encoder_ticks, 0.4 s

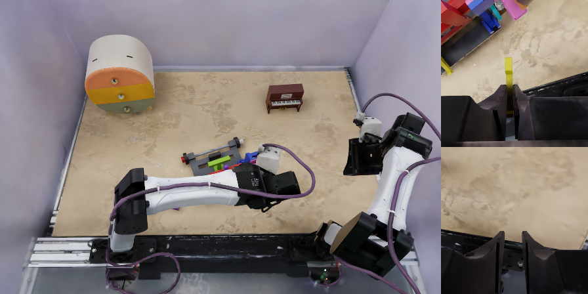R joints -32 67 65 -72 -21 -34, 196 -377 182, 40 17 -90, 11 -98 -14, 22. L joints -80 111 100 -62 -29 -61, 130 -100 156, 52 -17 -84, -26 -97 4, 8. Camera -162 13 966, 49 -1 -87, -1 -100 0
1680,2812,2789,1225,1804,1657,22,1140,3307,3188,1345,1718,1356,8

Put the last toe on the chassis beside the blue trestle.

1680,2812,2789,1225,1804,1657,21,1112,3496,3264,1149,1480,913,0
